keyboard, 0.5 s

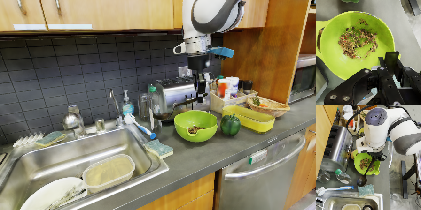R 147 197 584, 7 100 0, -7 0 -100, 19. Camera 403, -2 34 94, 100 6 0

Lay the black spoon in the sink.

> a52 f17 s19 e3 j3 x19
